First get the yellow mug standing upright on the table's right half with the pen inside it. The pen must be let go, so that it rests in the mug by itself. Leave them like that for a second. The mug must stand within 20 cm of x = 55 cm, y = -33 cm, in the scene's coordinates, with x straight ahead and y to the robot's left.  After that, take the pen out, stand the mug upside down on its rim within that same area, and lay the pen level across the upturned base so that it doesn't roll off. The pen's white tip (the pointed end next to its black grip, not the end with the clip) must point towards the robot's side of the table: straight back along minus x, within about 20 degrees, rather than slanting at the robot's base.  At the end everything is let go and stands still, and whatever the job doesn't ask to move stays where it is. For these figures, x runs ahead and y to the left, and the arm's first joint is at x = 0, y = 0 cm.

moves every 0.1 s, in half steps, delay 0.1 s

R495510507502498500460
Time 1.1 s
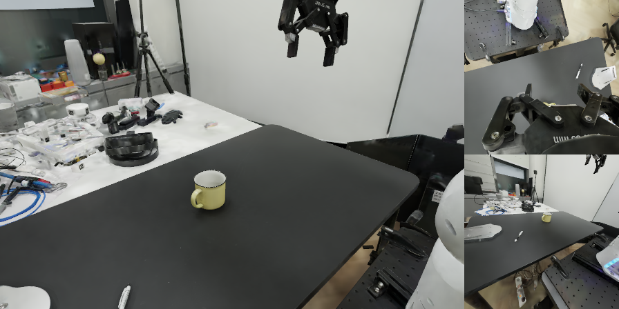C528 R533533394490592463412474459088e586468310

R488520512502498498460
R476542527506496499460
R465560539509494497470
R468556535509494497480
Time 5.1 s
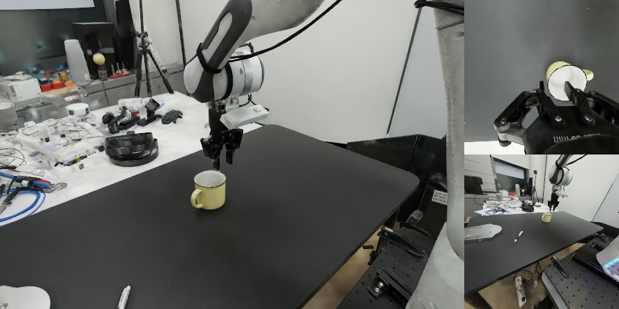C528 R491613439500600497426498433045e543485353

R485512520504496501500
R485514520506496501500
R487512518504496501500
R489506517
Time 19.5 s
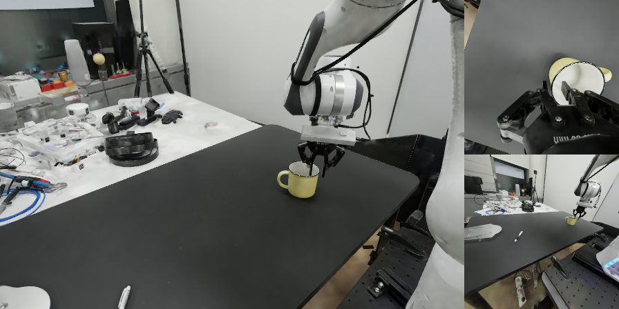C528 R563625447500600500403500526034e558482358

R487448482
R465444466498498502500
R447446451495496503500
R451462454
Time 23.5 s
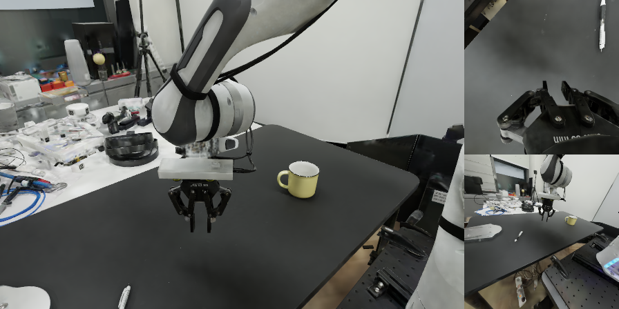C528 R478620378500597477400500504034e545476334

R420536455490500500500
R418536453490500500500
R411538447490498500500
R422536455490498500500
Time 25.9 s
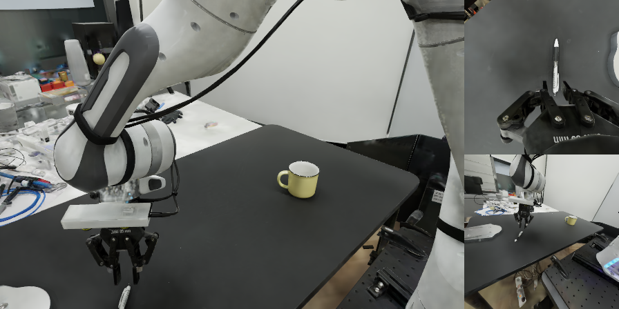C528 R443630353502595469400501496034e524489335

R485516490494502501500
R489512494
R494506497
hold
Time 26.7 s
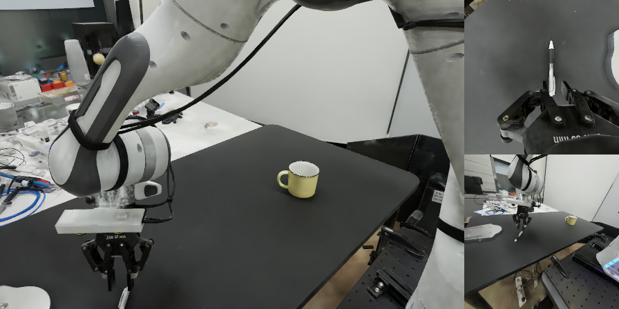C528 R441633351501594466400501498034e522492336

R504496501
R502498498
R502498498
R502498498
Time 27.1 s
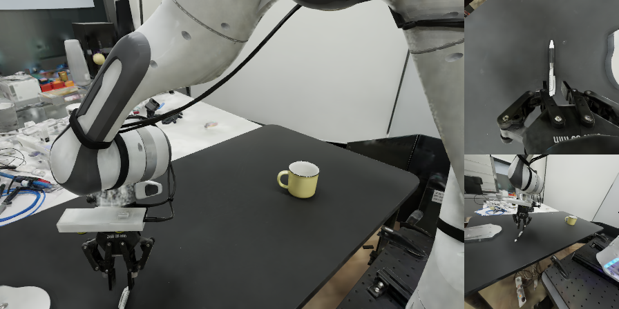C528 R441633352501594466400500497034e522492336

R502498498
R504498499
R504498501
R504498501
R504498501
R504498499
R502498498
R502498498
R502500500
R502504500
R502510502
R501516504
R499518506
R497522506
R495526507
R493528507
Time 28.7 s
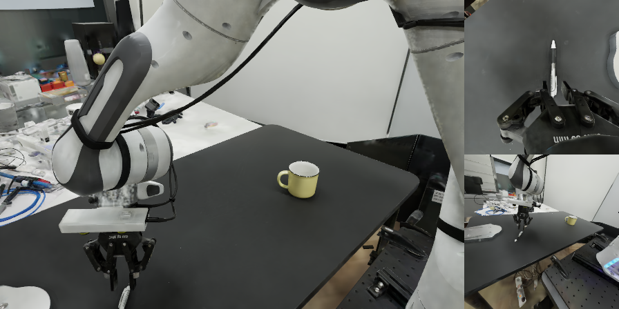C528 R442633352502594465400501497034e522492337

R493532507
R491536507
R489534508
R487536508
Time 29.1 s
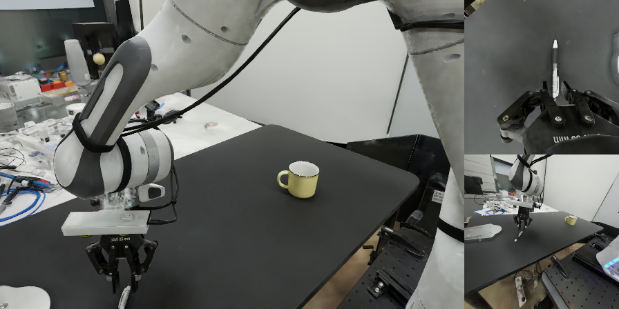C528 R443635351502594465400501497034e521492337

R487536508
R485534508
R485532508
R483530507
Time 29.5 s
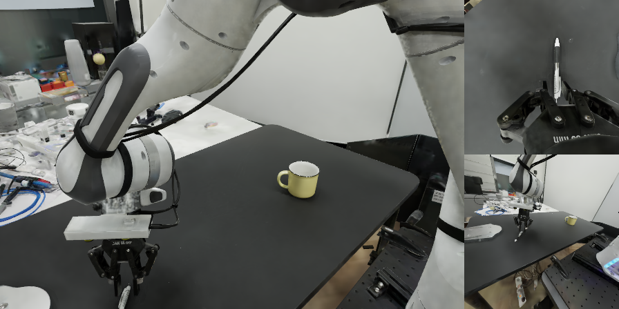C528 R443637351502594465400501497034e520493337

R482526509
R482522509
R480520509
R480520509
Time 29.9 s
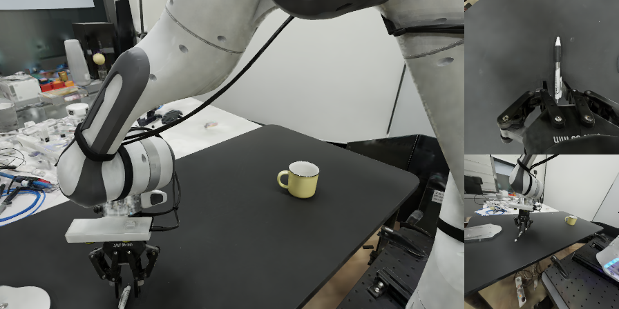C528 R443638351502594465400501497034e520494338

R483518507
R487514506
R491508503
R496502501
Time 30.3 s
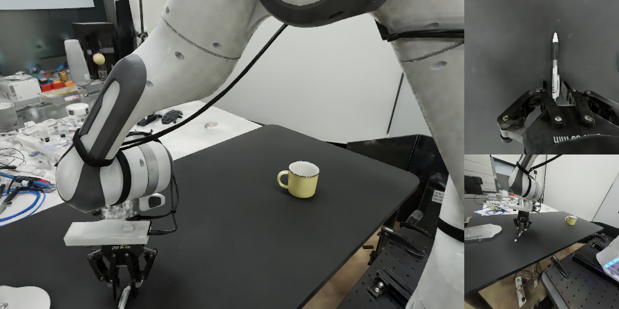C528 R442641352501594466400500497034e518496338

hold
R500496500
R502496498
R502496498
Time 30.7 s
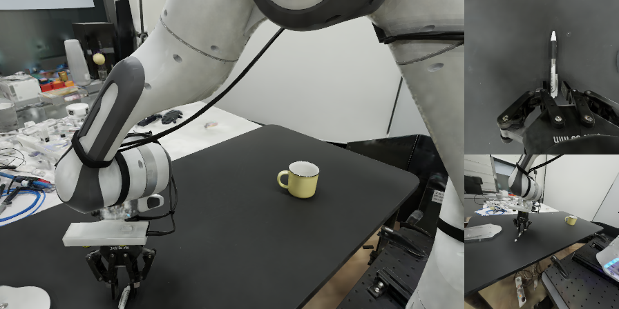C528 R441641353501594466400500497034e518496338

R504496499
R504496499
R504496499
R504496499
R504496499
R504496499
R504496499
R504496499
R504496499
R504496499
R504498499
R504498499
R504500499
R504500499
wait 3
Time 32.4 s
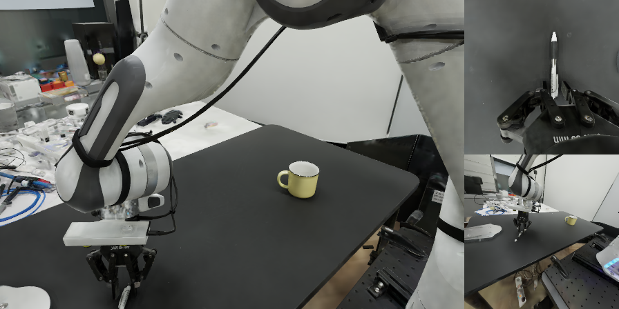C528 R441641352501594466400500497034e518496338

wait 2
R500500500500500500466
R500500500500500500466
R500500500500500500469
R500500500500500500479
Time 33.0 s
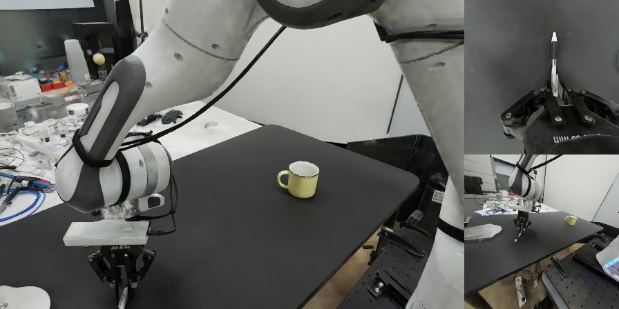C528 R441641352501594466400500497017e518496338

R500500500500500500487
R500500500500500500487
R500500500500500500487
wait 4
R500492500
R500484500
R503464505
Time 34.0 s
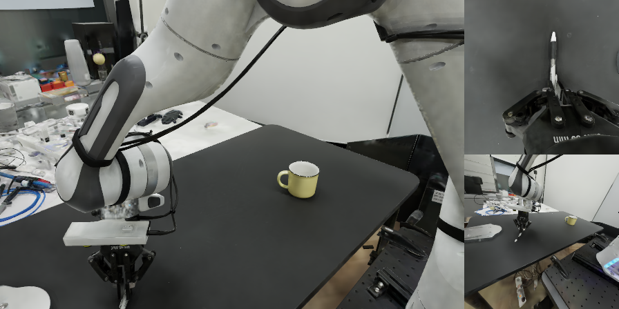C528 R441640352501594466400500497013e518496338

R509448509502498500490
R526432526508492501490
R544424543512484500490
R562430558518478501490
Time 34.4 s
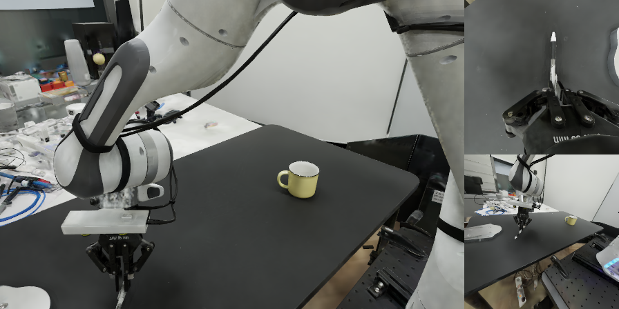C528 R442634354500594466400499495013e522492337

R573438564520476501490
R577448565520474501490
R577456567520474501490
R574458568522474501490
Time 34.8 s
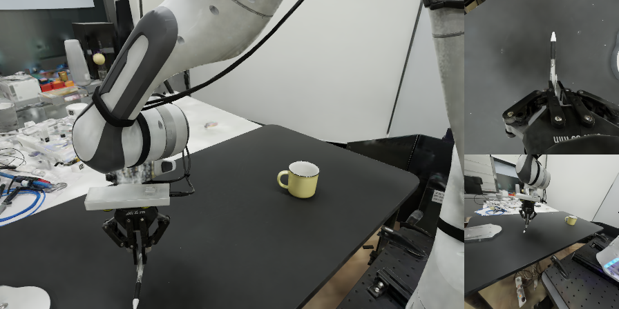C528 R450624363502596473401498485013e530485335

R572460570522474501490
R552470553520480503490
R548470554519478505490
R549468558521476507490
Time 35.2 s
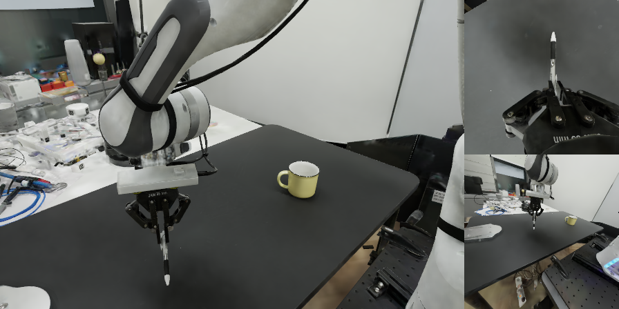C528 R460619371504598481403499474013e537480334

R556464568523474508490
R546470556519480505490
R548466556519480507490
R547464560519476507490
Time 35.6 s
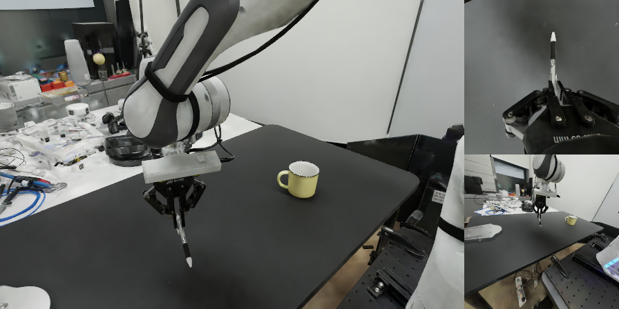C528 R468614379504599488407499464013e543476332

R554460567521474509490
R542468555517480507490
R546466558519480509490
R547464560519476509490
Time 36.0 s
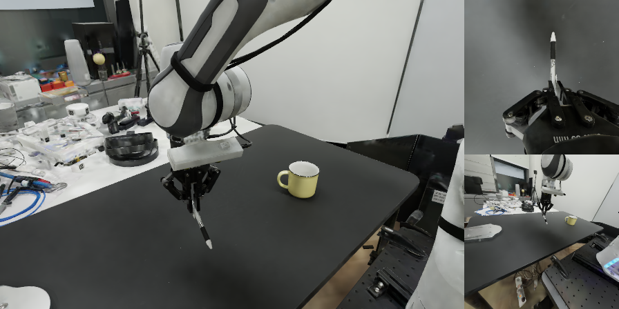C528 R476610386501600494411499455013e550473331

R552460569521474509490
R542466555519478509490
R542464557519478509490
R543462559519476511490
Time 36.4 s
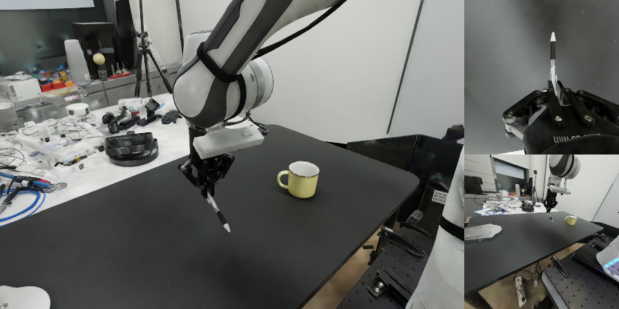C528 R483605394497600501415498447013e557471329

R550458569520474511490
R542464557517480509490
R545466560519478509490
R545466562519476511490
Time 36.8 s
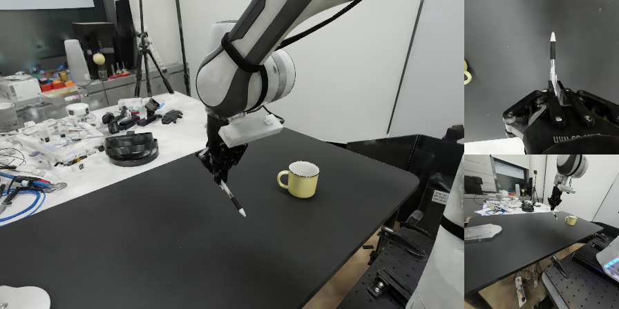C528 R491601402492600506421498439013e563469327

R552464571520474511490
R540470557517480511490
R541474559517480511490
R543476561516478513490
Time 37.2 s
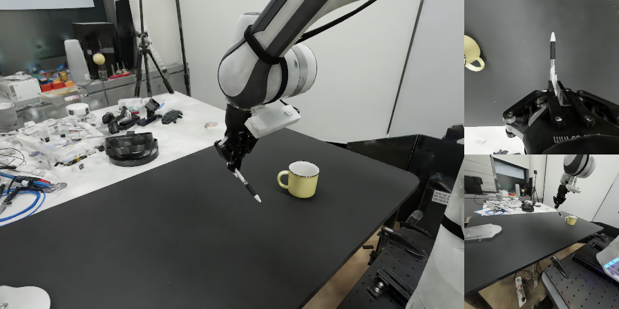C528 R499597410487599511428498431013e569469326

R550478571516474515490
R537482559514480512490
R541486563514480512490
R542488565516478513490
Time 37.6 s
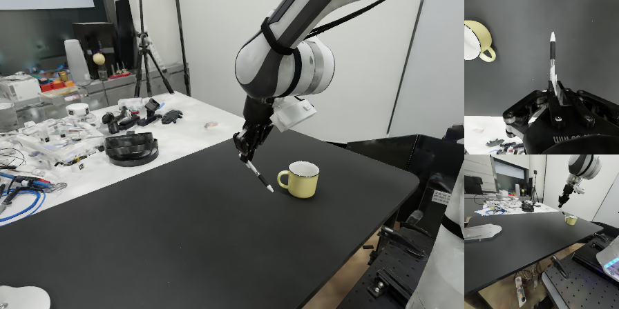C528 R506595417480597514436498423013e572468326

R551490577516476515490
R538492565515482510490
R540492569515482510490
R538492577517478511490
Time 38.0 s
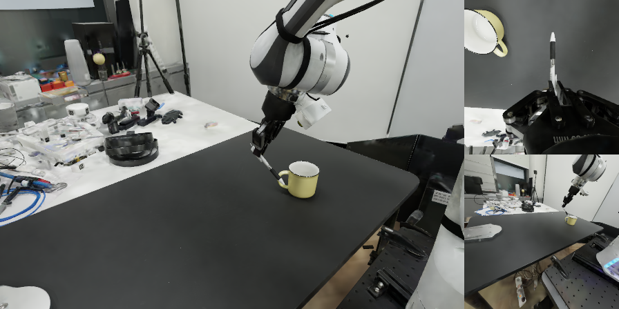C528 R515595424472595515444496417013e574468327

R545492588516476513490
R538494581515482508490
R541496585513480506490
R542498590513478506490
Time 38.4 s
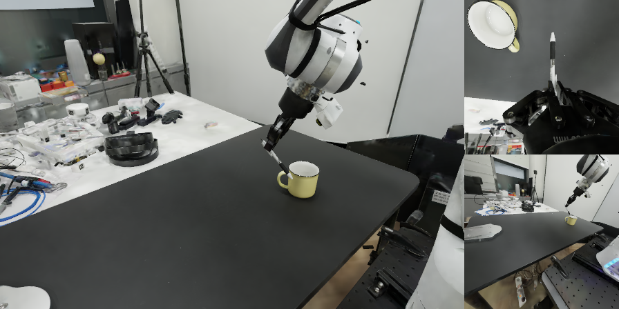C528 R522594431462591517452496412013e574469329

R548498595511476508490
R543500586510482504490
R542500582510484502490
R535502574510486502490
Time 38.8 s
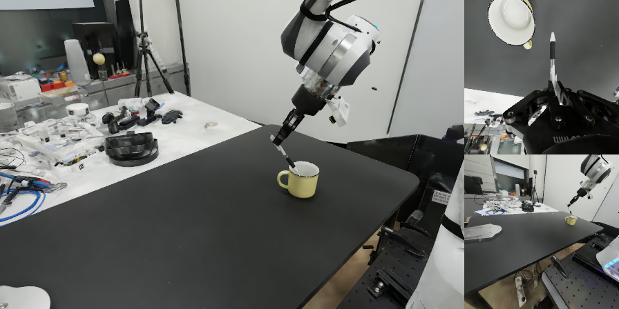C528 R529593439454587516461496408013e572470333

R531504570508486501490
R530504566506488499490
R529504561507490497490
R522504554507492497490
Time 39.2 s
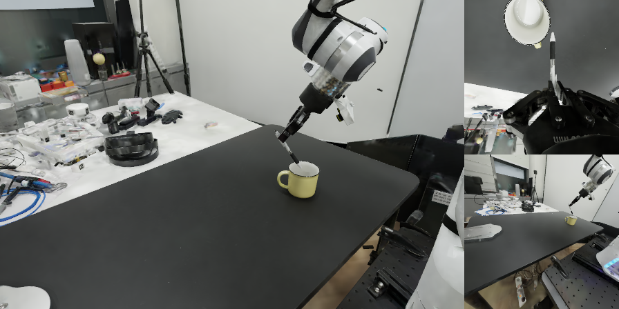C528 R533593444450585515467497406013e569471337

R518504549505494497490
R519504548505494497490
R521504548505494497490
R521504548505494497490
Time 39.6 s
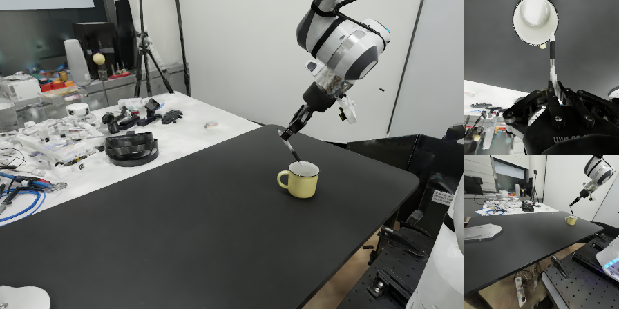C528 R535593446448584514470497405013e567472339

R519504544505494497490
R514504539505496495490
R511504534503498494490
R507504532503498494490
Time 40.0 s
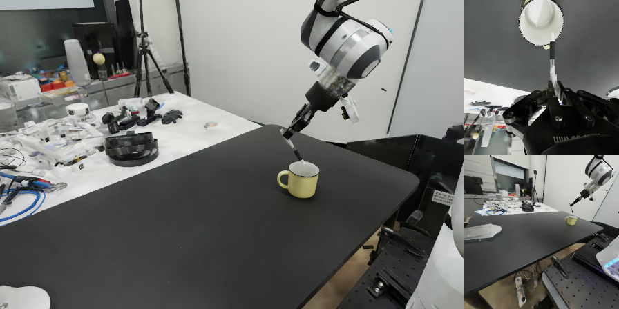C528 R536593448447584514471498404013e566472341

R507504532503498494490
R507504532503500494490
R508504528503500494490
R505506519
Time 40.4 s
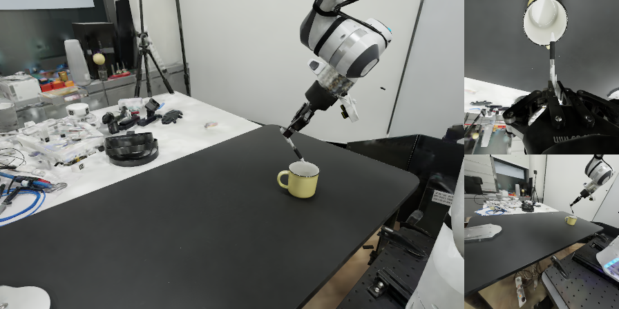C528 R537593450448584514472499404013e565473342

R502504511
hold
hold
R499496496
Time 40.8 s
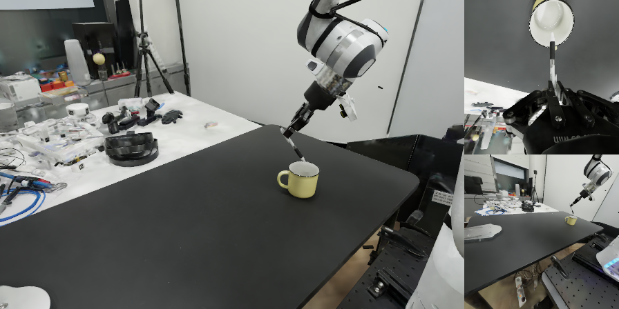C528 R537594453449585515472500404013e563474344

R499496496
R499496496
R499496496
R499496496
R497496495
R497496495
R497496495
R499496496
R499498494
R499500494
R499502494
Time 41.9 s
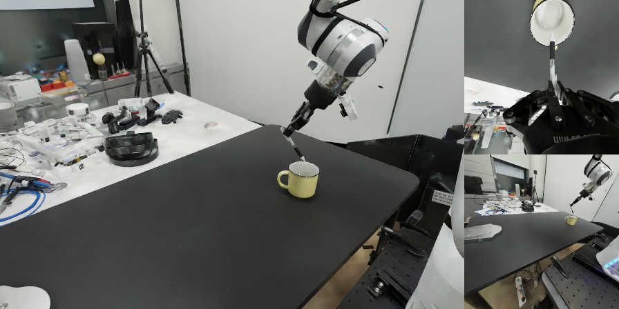C528 R537593453449585515472500404013e563474344

R501502494
hold
hold
hold
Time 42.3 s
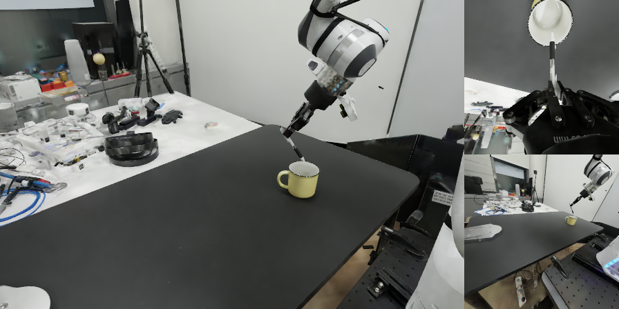C528 R537593452449585514472499404013e564474343

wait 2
R506510503
R508520503
R516542503
R524564504
R531586507
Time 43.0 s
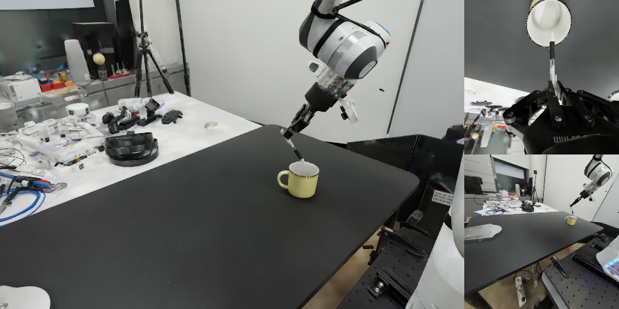C528 R537595451448584515472500404013e563474344

R533594509
R527586510
R520576511
R514564512
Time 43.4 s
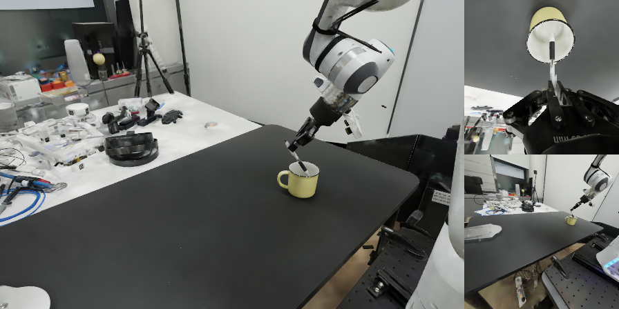C528 R542605450448584515472500404013e560477349

R512552514
R509544518
R507538517
R505534519
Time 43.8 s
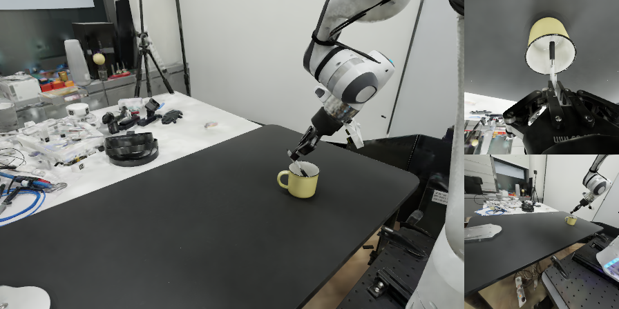C528 R544612449449585515472500404013e557479352

R505534519
R503532519
R503532517
R503530517
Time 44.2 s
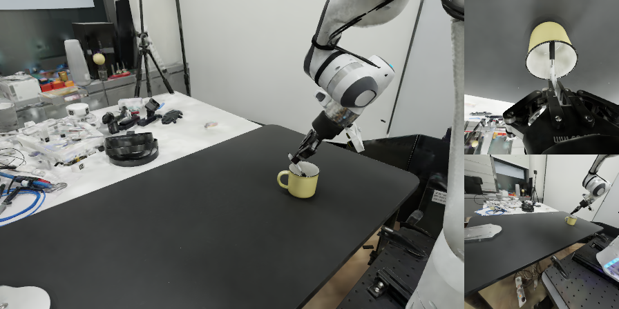C528 R545614449449585515472500404013e556480354

R501524518
R501520518
R499516518
R499514518
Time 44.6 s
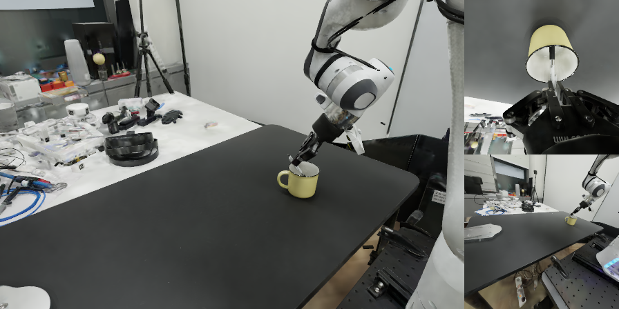C528 R545616449449585515472500404013e556481355

R497514518
R497514516
R500514514
R500512510
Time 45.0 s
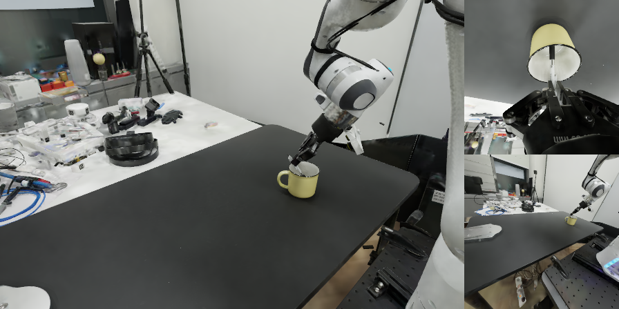C528 R545617450449585515472500404013e556482356

R501508506
hold
hold
R498494498
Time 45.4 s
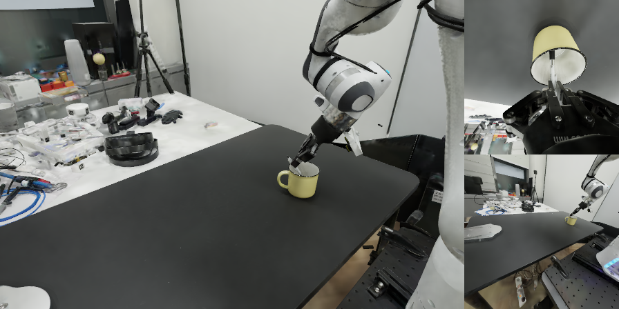C528 R545618452449585514472500404013e555483358

R498494498
R498494498
R498494498
R498494498
R498494498
R498494498
R498496498
R499496496
R501498496
R501498496
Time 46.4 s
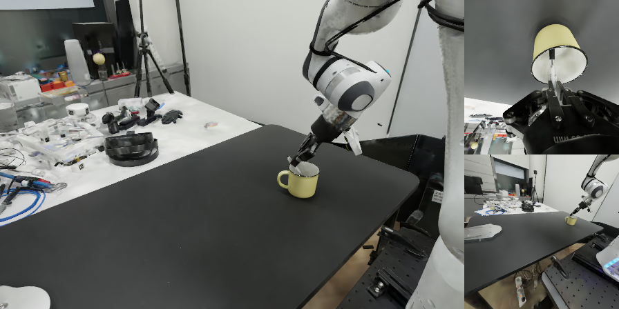C528 R545618452449585515472500404013e555483358

R501500494
R501502494
R501502494
R501502494
hold
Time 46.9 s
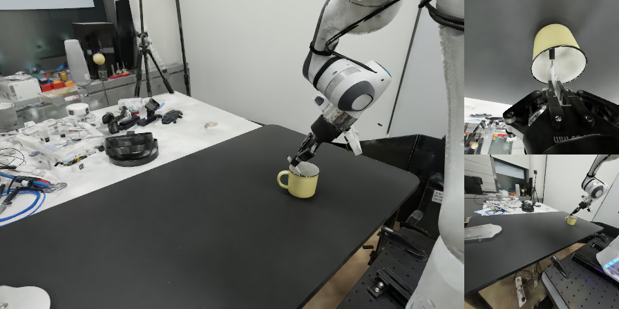C528 R545618452449585515472500404013e555483358

hold
hold
hold
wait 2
R502500500500500498521
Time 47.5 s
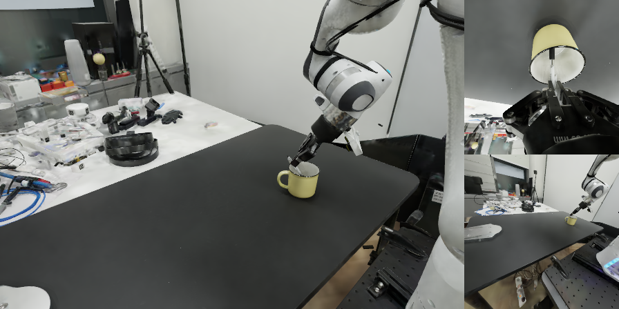C528 R545618451449584515472499404013e555483358

R502500500500500498521
R502500500500500498521
R502500500500500498512
hold
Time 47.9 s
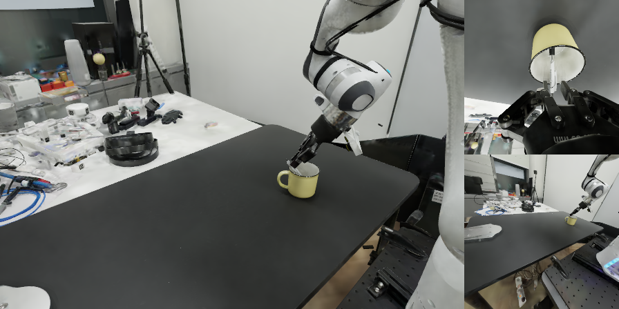C528 R545618451449584515472500404033e555483358

hold
hold
hold
hold
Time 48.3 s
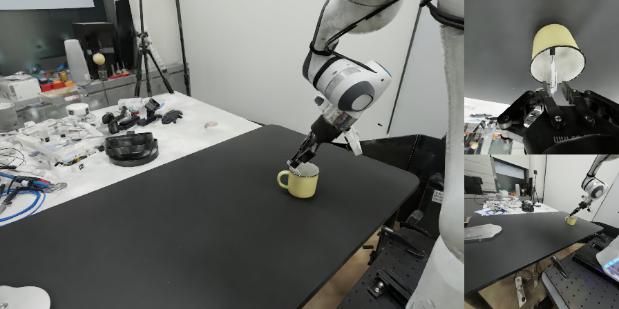C528 R545618451449585515472500404034e555483358

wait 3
R500498500499500496500
R500496500497500493500
R500488500495500483500
R500482500492500476500
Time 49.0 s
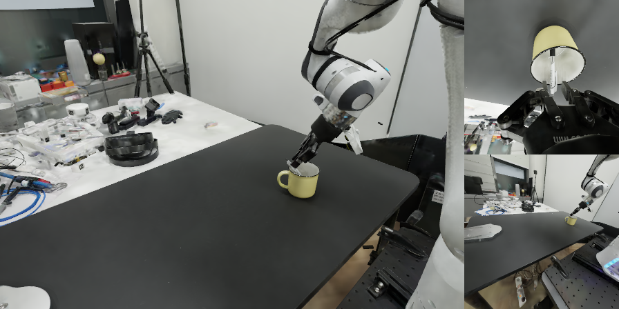C528 R545618451451586514473500404034e555482357

R494470501489502466500
R489464504488502462500
R483462505488504462500
R482462509490504464500
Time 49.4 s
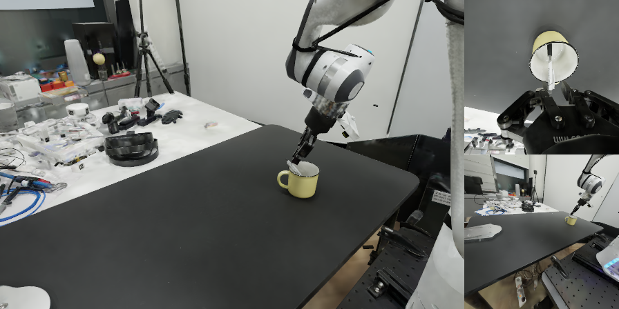C528 R545614450467594509474500404034e553480353

R486472512492504472500
R490478515495504479500
R498488514496504487500
R502494512497504491500
